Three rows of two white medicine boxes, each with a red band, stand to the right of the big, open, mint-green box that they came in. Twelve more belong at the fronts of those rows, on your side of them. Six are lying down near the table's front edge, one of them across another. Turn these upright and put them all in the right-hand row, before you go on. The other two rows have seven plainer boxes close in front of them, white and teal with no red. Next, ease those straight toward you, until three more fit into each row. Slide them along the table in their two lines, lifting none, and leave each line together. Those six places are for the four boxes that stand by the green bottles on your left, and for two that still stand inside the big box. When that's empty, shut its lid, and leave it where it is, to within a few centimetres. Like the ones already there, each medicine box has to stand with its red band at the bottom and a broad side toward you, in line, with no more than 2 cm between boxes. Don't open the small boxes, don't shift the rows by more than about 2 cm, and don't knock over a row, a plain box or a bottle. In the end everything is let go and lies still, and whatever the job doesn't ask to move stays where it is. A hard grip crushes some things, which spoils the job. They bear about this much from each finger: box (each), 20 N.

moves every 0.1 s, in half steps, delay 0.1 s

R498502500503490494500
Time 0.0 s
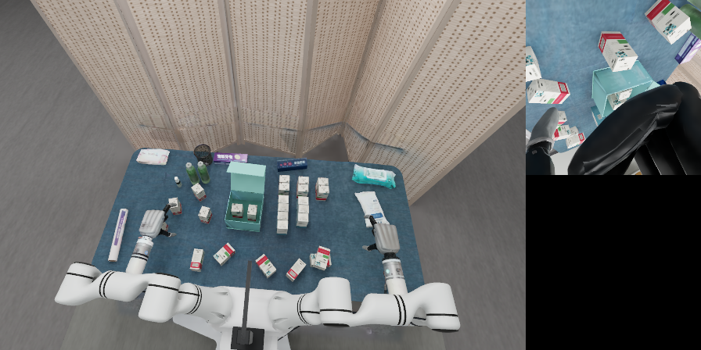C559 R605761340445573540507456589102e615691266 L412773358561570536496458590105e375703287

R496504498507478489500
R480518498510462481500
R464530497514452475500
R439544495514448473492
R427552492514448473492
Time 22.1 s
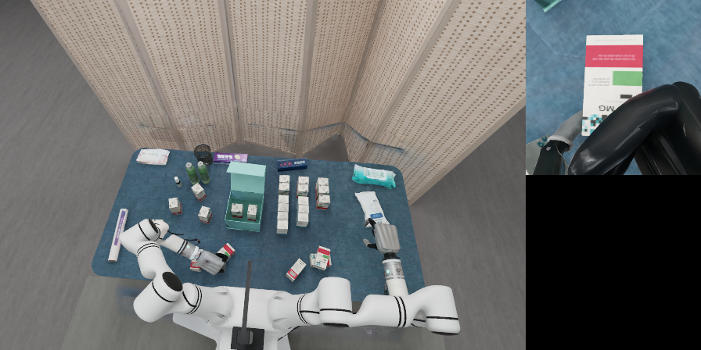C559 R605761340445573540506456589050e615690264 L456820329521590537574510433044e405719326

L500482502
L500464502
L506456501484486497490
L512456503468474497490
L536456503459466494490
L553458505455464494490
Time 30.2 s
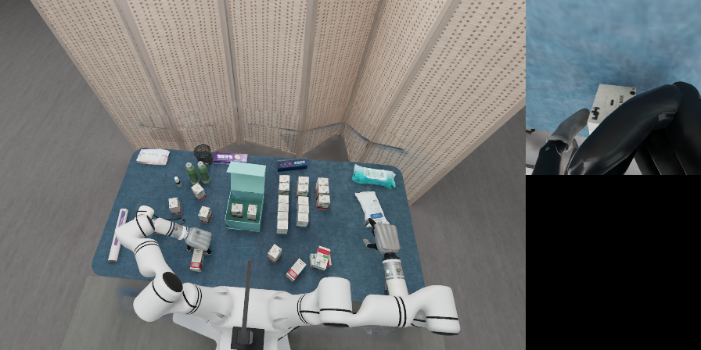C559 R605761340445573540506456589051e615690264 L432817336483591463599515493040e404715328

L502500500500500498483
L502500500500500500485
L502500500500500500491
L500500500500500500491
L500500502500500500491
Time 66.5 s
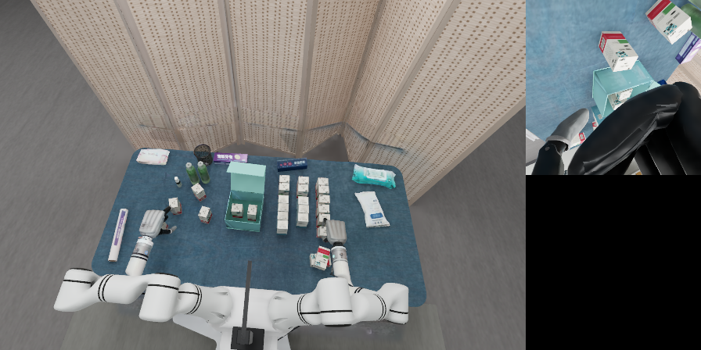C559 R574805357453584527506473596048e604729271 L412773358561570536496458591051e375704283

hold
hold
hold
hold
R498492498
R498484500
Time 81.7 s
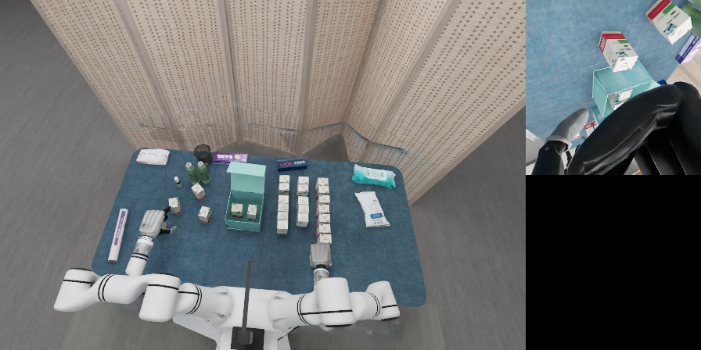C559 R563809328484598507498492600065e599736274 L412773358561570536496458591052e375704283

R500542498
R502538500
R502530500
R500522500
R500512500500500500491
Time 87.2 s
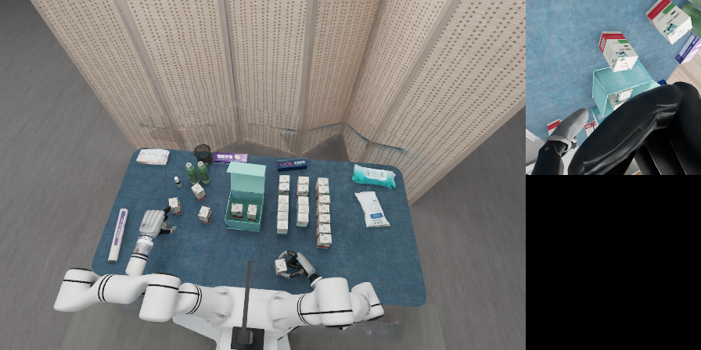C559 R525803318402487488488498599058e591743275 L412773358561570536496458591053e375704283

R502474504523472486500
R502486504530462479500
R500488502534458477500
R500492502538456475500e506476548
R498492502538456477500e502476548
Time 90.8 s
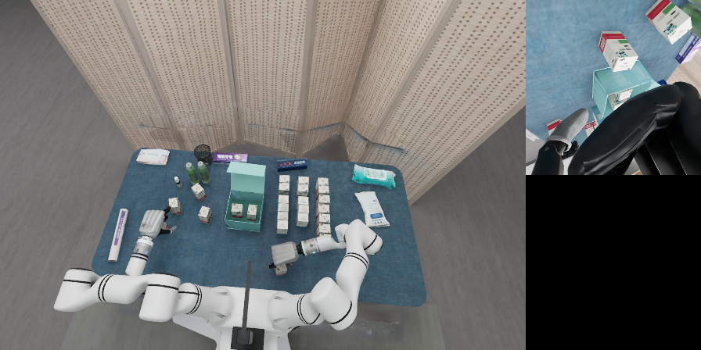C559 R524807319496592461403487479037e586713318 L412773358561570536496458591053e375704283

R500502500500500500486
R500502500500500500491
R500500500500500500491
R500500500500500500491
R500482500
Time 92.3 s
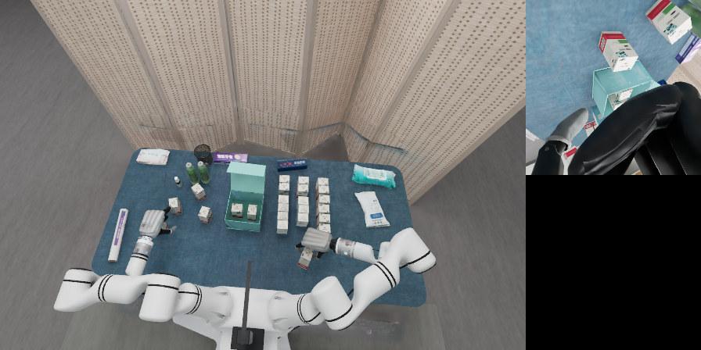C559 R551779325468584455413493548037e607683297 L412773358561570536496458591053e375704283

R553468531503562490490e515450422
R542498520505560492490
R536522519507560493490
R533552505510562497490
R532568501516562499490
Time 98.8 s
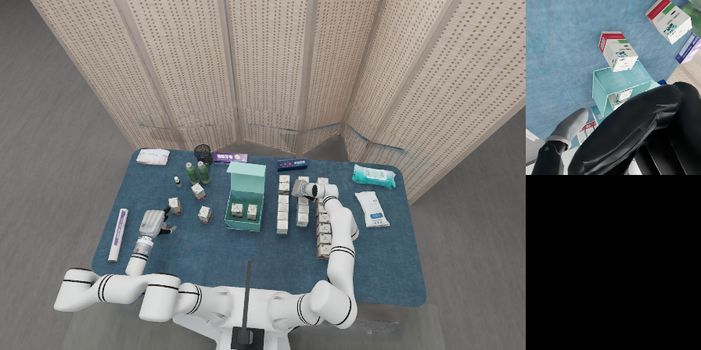C559 R561808398550580468437559550055e571710327 L412773358561570536496458591053e375704283

hold
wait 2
R501500492
R501500484
R502500472
R503500464
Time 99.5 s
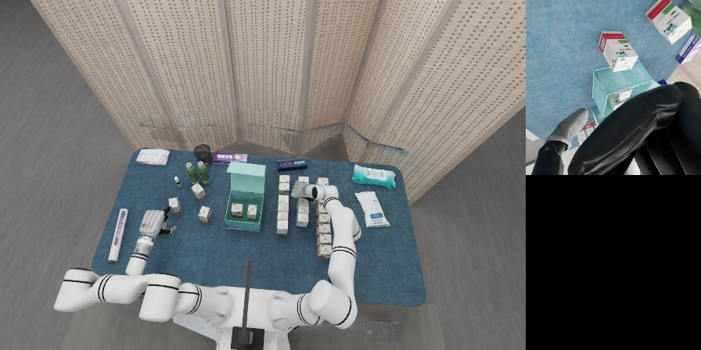C559 R560808396549581467437559551055e573708327 L412773358561570536496458591053e375704283

R502500452
R501500442
R500500438
R501498440502496496500
R501498442502494496500
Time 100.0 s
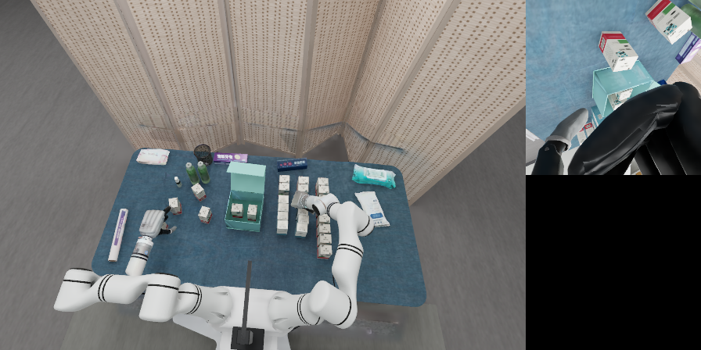C559 R559809382548581466437559551055e575696328 L412773358561570536496458591053e375704283

R503496444502494496500e419450519
R501496442
R499498440
R496500436
R496500436
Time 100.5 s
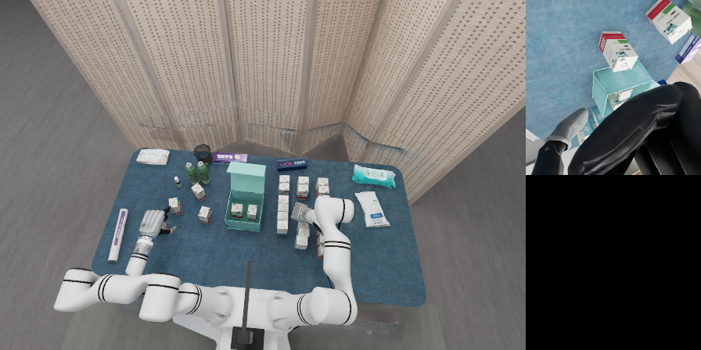C559 R558808365550580468437559550056e558685331 L412773358561570536496458591053e375704283

R497500446
R498500454
R497500468
R498500476
R499500490
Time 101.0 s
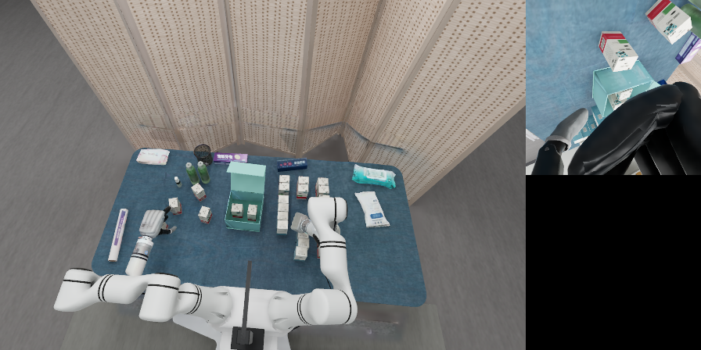C559 R557808355550581468437559551056e554684332 L412773358561570536496458591053e375704283

hold
hold
hold
R501498506
R501496514
R502470528
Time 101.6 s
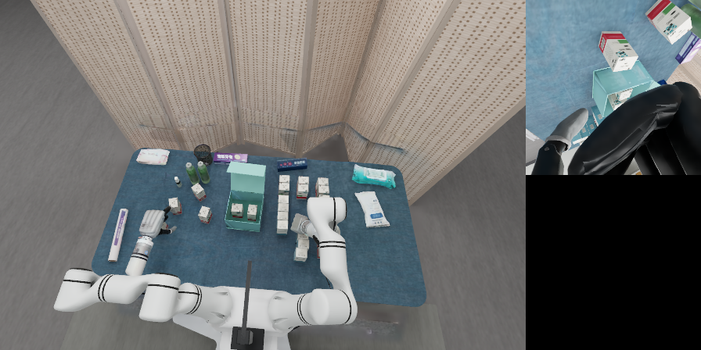C559 R558808355550580467437560550056e554681331 L412773358561570536496458591053e375704283

R501444538
R502414540
R499398530
R484424544501504514500
R469456561504508528500
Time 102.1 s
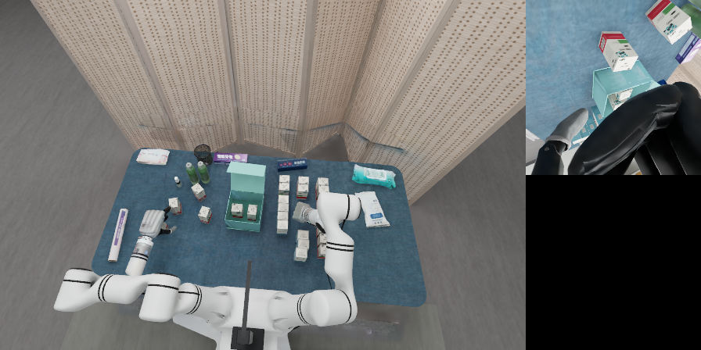C559 R556790364546582466435557551056e563670326 L412773358561570536496458591053e375704283

R472470575506508524500
R473470579505506516500
R471474577503502510496e581564485
R475476577505502506500
R451490579499508506500
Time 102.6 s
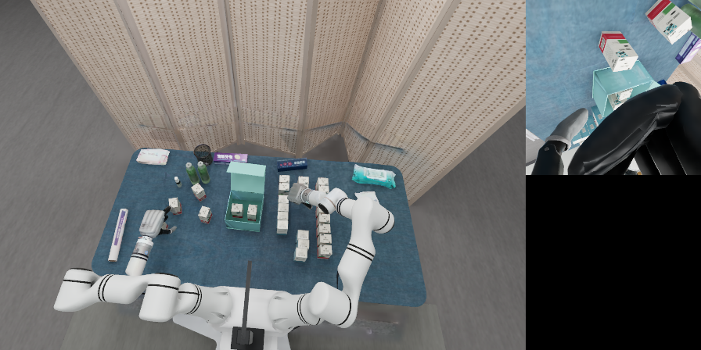C559 R549783383533589468431546556056e579678323 L412773358561570536496458591053e375704283

R444496597500500496500e459582538
R443520581501494488500e431580542
R451542557500490480500
R470548525498490478500
R487540509499494484500
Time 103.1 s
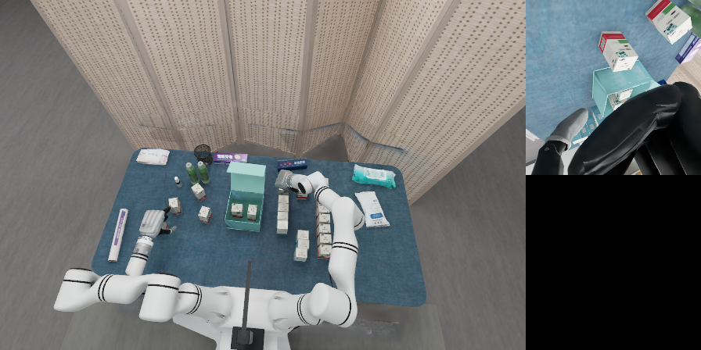C559 R538788399543585470433552553056e569693330 L412773358561570536496458591053e375704283

R502522504499498490500
R502506500
R502498502
R502498504
R502498504
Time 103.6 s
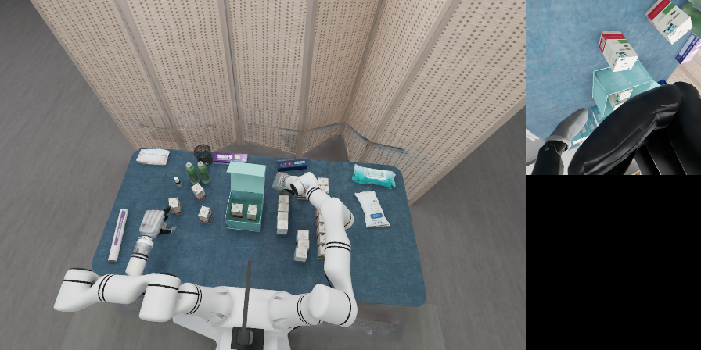C559 R537792400548582470436557551056e563697331 L412773358561570536496458591053e375704283

R502498504
hold
hold
R500518500
R500536500
R500554496
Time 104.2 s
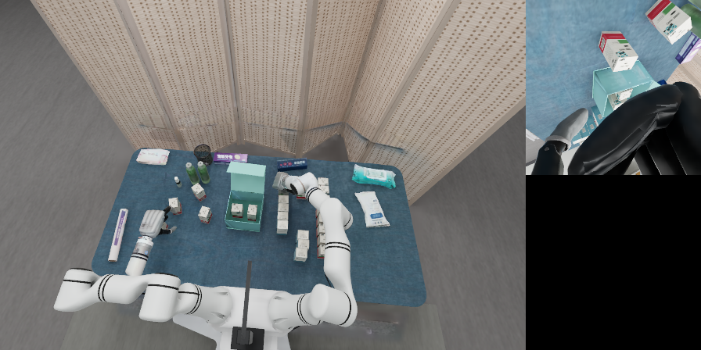C559 R537794400549582471436557551056e562699331 L412773358561570536496458591053e375704283

R500558498
R500554498
R498546498
R498532500
R500522498
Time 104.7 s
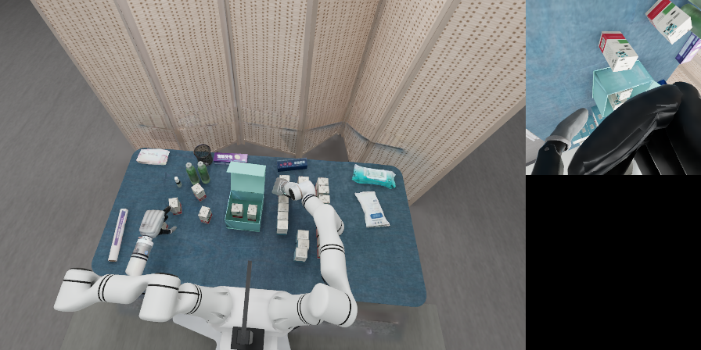C559 R537807400549582471436557551056e558710330 L412773358561570536496458591053e375704283

R500510500
R500504500
hold
hold
hold
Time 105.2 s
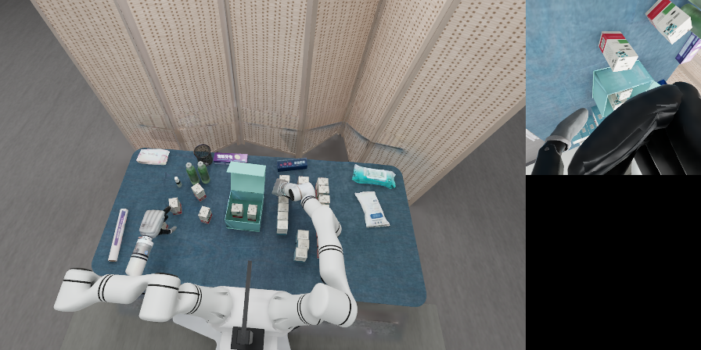C559 R537808400549582470436557551056e558711330 L412773358561570536496458591053e375704283

R499502492
R499502484
R502500472
R503500464
R504500451502494498500
R499498448502494498500
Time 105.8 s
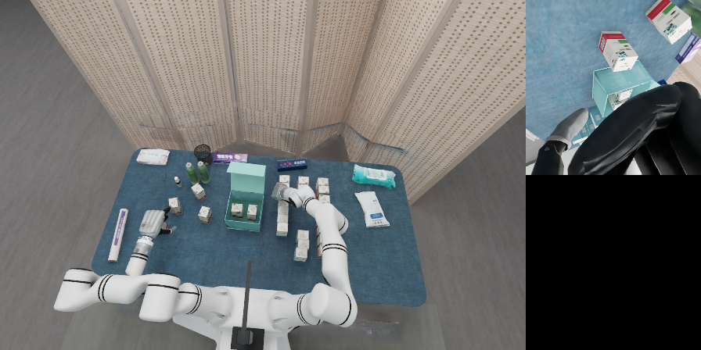C559 R535809392545583468436555554056e560704331 L412773358561570536496458591053e375704283

R505498465501492494500
R507498467497488492500
R504498478502496496500e532500497
R501500462e593534486
R502494458508498497500
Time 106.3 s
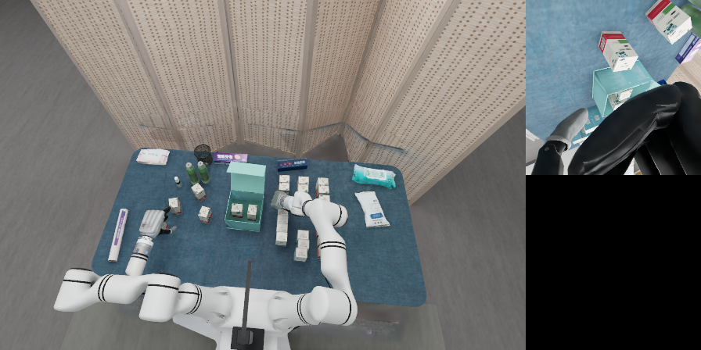C559 R535810381548581467436558549056e560696331 L412773358561570536496458591053e375704283

R498488452510498499500e588534476
R495488448508498499500
R495494442
R497498440
R497500438
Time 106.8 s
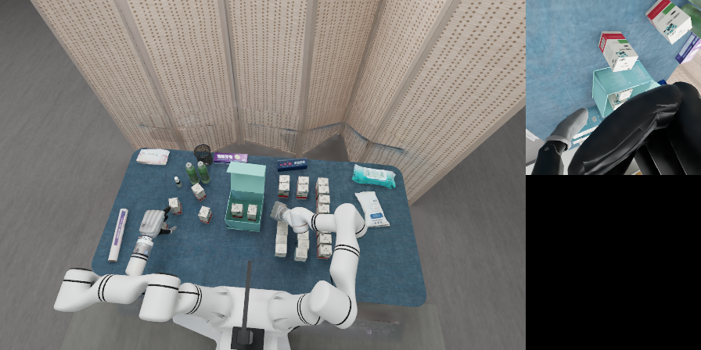C559 R534808369548582470436557552056e575703327 L412773358561570536496458591053e375704283

R497500446
R496502454e525524484
R497500468e519522486
R498500474
R499500488
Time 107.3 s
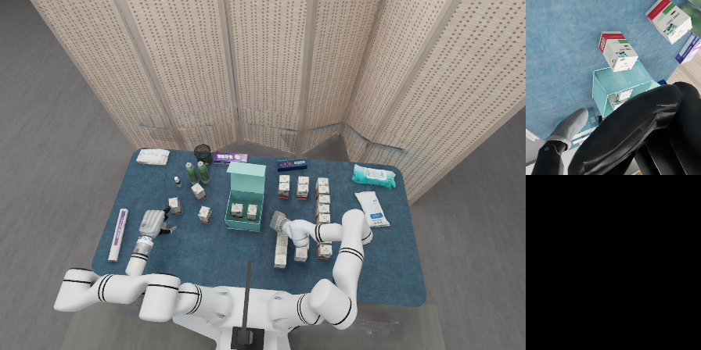C559 R534808357549582470436557552056e580708324 L412773358561570536496458591053e375703283

R497500494
hold
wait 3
R498500504 L488506503490504505500
R501498512 L478512506481508510500
R502470526 L437534518473510514507
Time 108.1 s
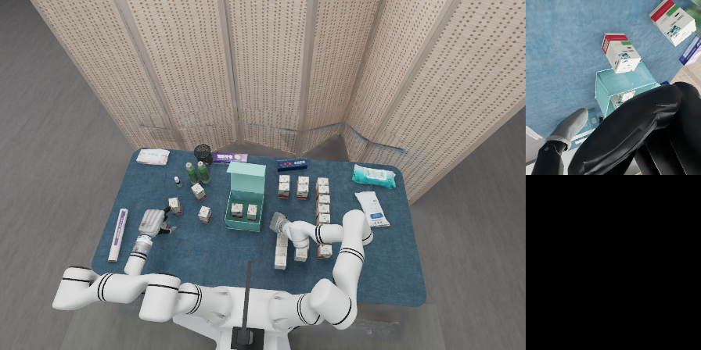C559 R533808357548582470435557551056e580705324 L410774359560574529499464593053e375701286

R505444538 L406554524467512517507
R504414542 L384566528470514523505
R501398530 L390566528474514520505
R500388518501498516500e542412474 L411566520474512518500
R501388506503498530500e571418445 L431562516473514516500
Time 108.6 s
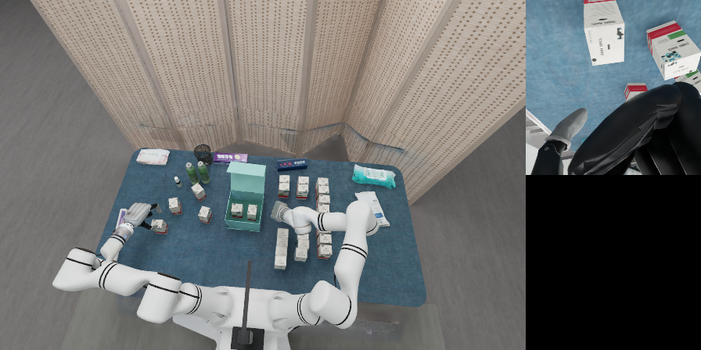C559 R534790364547583470434556551056e581690324 L387787365553585505511487599055e377696296

R514382499501504538500 L463548509479512512500
R520374498502504542500 L482538504483510512500
R520398498501506536500 L498520500490504505500
R520428496499508530500 L498506500
R523438506505510530500
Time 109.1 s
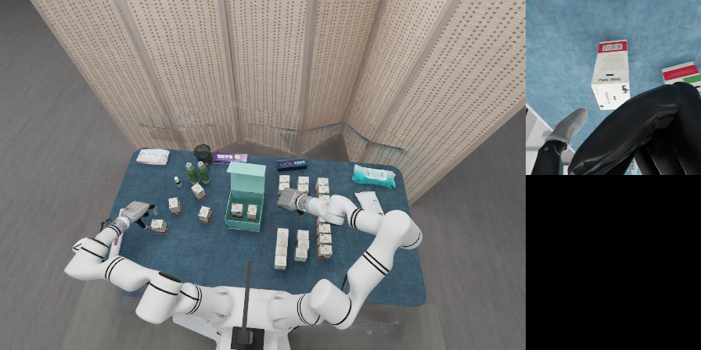C559 R537762363515594470421530554056e592663306 L380796366546588489518503598055e380701303

R528448496502502522500e477444466
R541438484496502526500
R570422474498508540500
R602416471500518548500
R623440457498526546500
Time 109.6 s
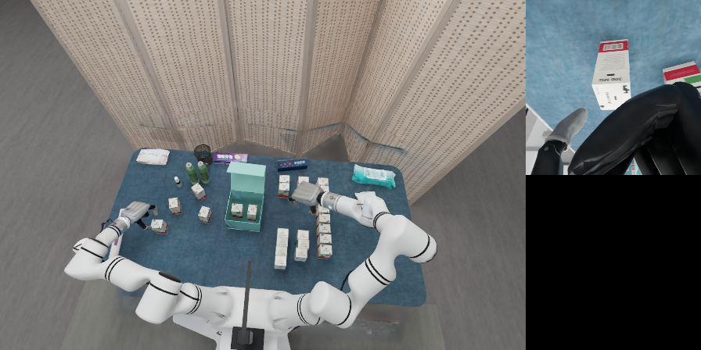C559 R550744358480593468420504561056e590652295 L380796366546588489518503598055e380701303

R624454451500528542500
R630472448499534536500
R632482450499538532500
R632498448500544528500e548544458
R632506450504548524500e548548450
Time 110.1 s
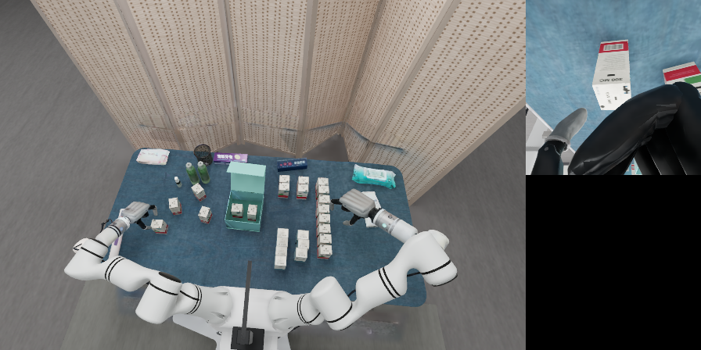C559 R582737346443580480445481582056e601658285 L380796366546588489518503598055e380701303

R615520462512554517500
R598530473515558511500
R567548482519558506500
R545564492522558500500
R520572496522550502500
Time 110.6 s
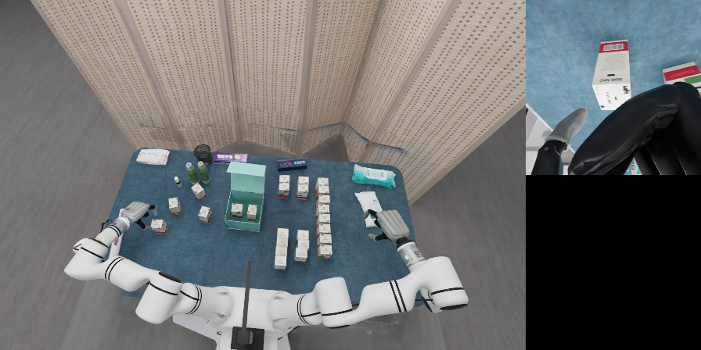C559 R604748340440576523491464593056e610672275 L380796366546588489518503598055e380701303

R510572499520540500500
R502558500512520503500
R498544500504506504500
R504522502e503522488
R504506500e501504488
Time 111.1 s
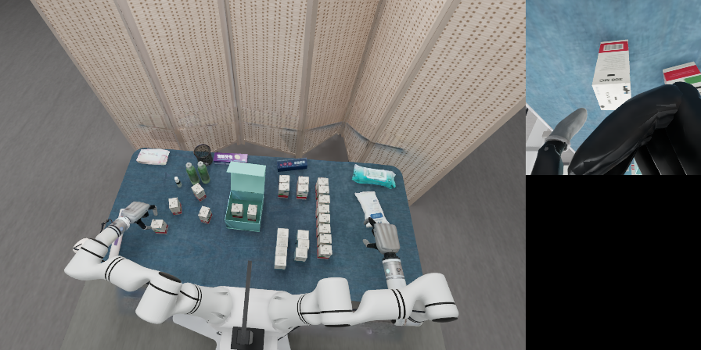C559 R604761340444573540507456589056e615689270 L380796366546588489518503598055e380701303

R504500500
hold
hold
L500518500
L500536500
L506542499
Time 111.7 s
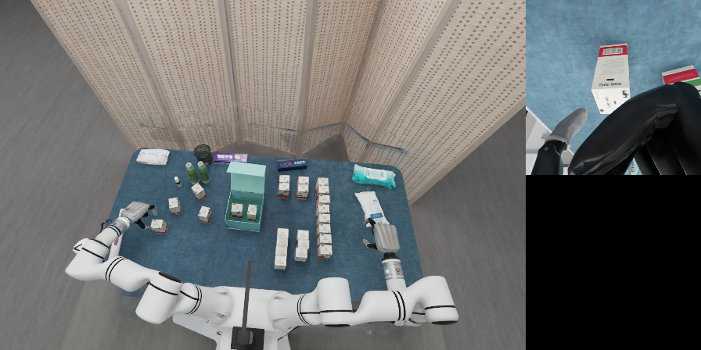C559 R605761340445573540507456589056e615690269 L379799367545589490517503598056e380704303

L506540499
L504532498
L506526495
L506514497500502500491
L506508497500502498491
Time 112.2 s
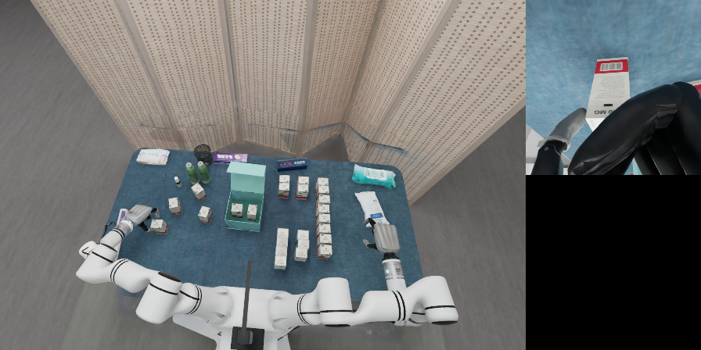C559 R605761340445573540507456589056e615690269 L379806367545589490517503598056e382712302

L504504498500502498483
L504504498498502500483
L504502498498500500483
L504502500500500500484
L502502500500500500485
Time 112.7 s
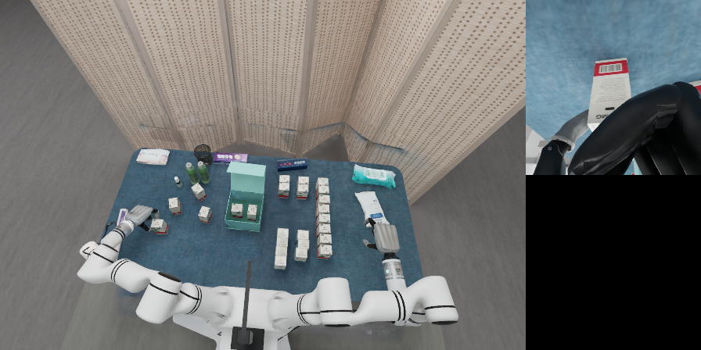C559 R605761340445573540507456589056e615690269 L379806367545588489518503598038e382713302

L502500500500500500491
L502500500500500500491
L500502498500500500491
hold
hold
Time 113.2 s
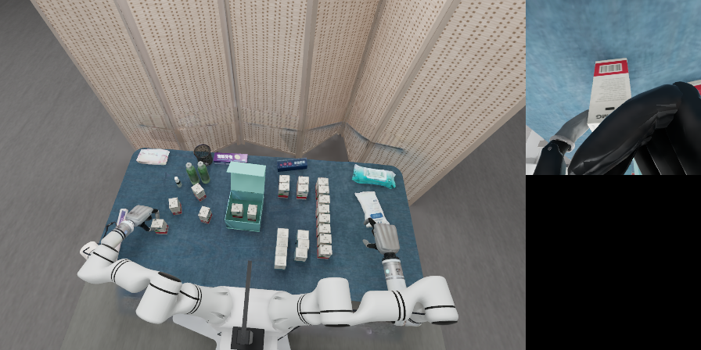C559 R605761340445573540507456589056e615690269 L380806367545588489518503598038e382712302

L500482500
L500464500
L504424504501502492490
L510396505503504484490
L545390504506508479490
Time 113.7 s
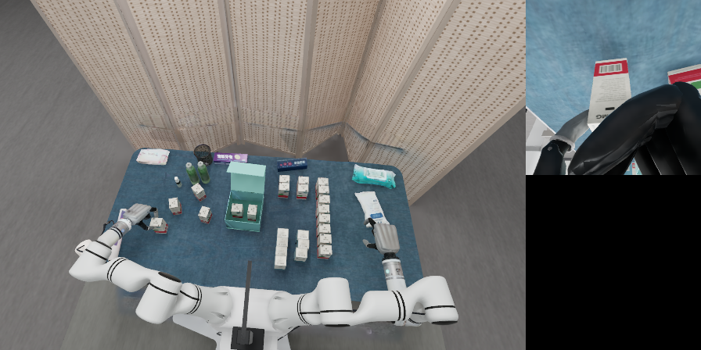C559 R605761340445573540507456589056e615690269 L381797366549586488518503598038e380704303

L576398501506510475490
L609420504506508477490
L623442507507504483490
L635462508505502484490
L634472512503502486490
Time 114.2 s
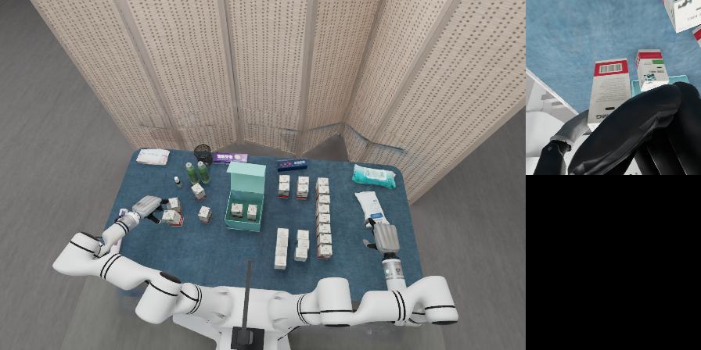C559 R605761340445573540507456589056e615690269 L408777366563577489525494597038e381687304

L634480516503500490490
L636484518503500492490
L638488520501500490490
L638492520501500492490
L640496522501498492490
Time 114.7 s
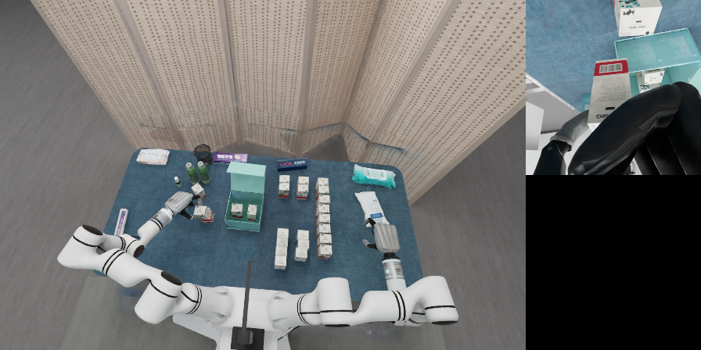C559 R605761340445573540507456589056e615690269 L442775370566574490526489596038e385687310

L640498522501498492490
L639500524501498494490
L641500528501498494490
L639502532502496496490
L637506532502496498490
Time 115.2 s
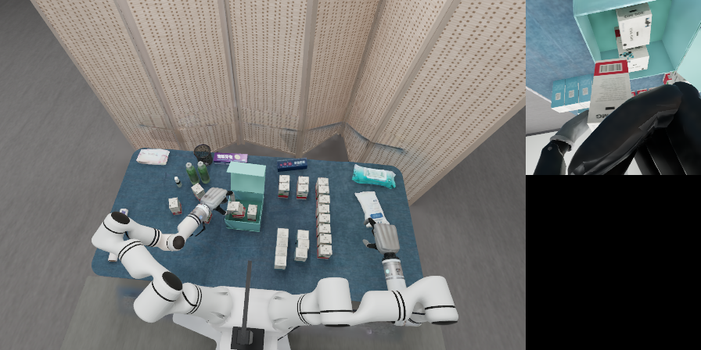C559 R605761340445573540507456589056e615690269 L477776376567574492525487596038e399700325

L634512536504496502490
L632516538504496504490
L630522543505496506490
L627530547505496508490
L617548550507494513490
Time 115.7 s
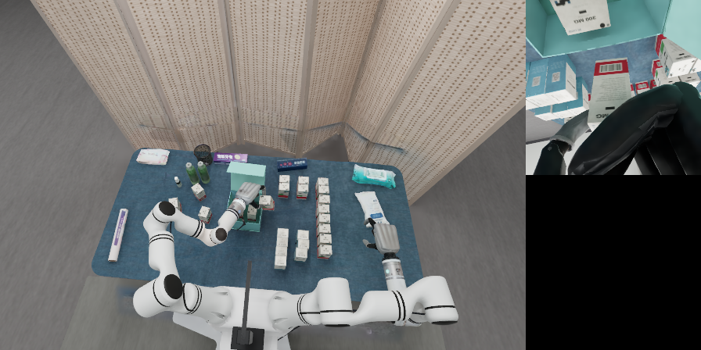C559 R605761340445573540507456589056e615690269 L510781387563577498523484596038e428712337

L607564549508494519490
L573572536506494520490
L544574524506494520490
L515562513504494518490
L508544501503498512490
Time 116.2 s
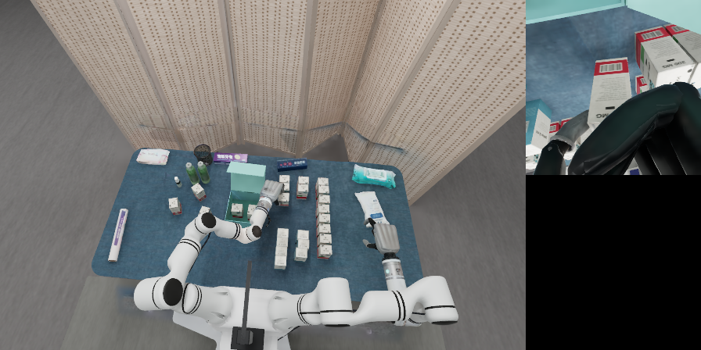C559 R605761340445573540507456589056e615690269 L527798396549587505522482596038e455722333

L500520502503498506490
L498506502
hold
L498498504
hold
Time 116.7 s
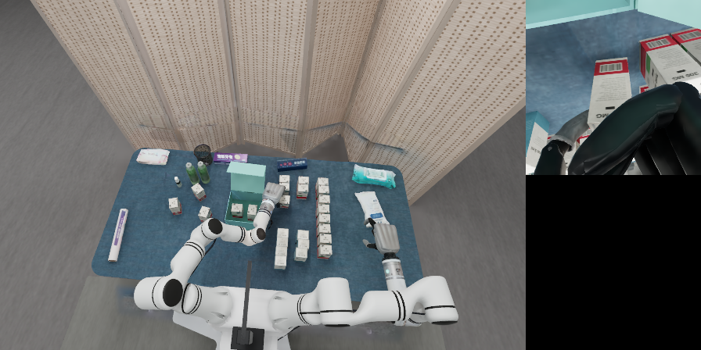C559 R605761340445573540507456589056e615690269 L527801396546588506522482596038e459726329

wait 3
L499510510
L498520518502498500490
L499522512
L502520504
L502514500500500500526
L502506500502500500526
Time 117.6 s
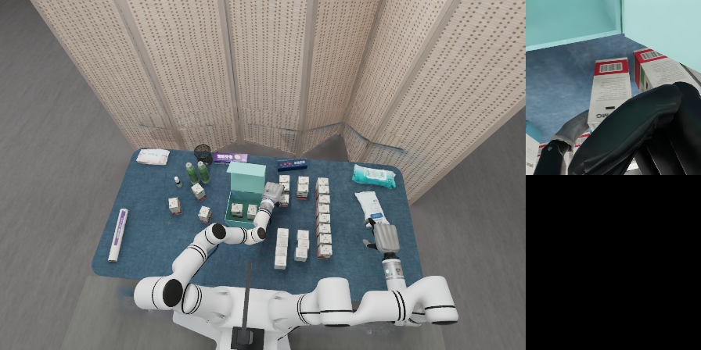C559 R605761340445573540507456589056e615690269 L526805399546588508520481596039e462729326

L502502500500502498513
L502502500500502500505
L498502500
hold
hold
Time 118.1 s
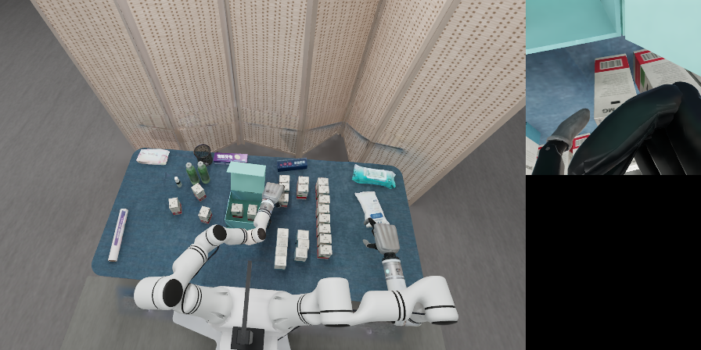C559 R605761340445573540507456589056e615690269 L527806399547588508521481596049e462729326

hold
hold
L500492500
L500482500
L498460502
L496442504
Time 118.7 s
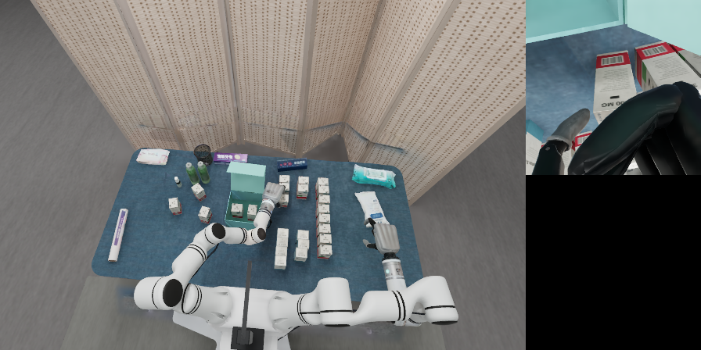C559 R605761340445573540507456589056e615690269 L527802398546588507522481596049e459726329

L473438494500496500505
L448446481498494502505
L407464472494484521508e463438535
L379474473489474537508e484436525
L369482477489474535509
